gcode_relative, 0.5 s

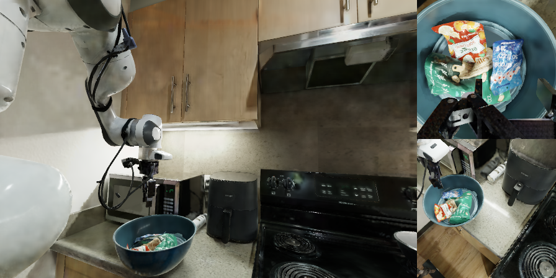R 508 171 218, -1 0 -100, 62 79 0, 66. Camera -36 -300 428, 93 37 7, 37 -93 3

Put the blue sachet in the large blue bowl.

M2
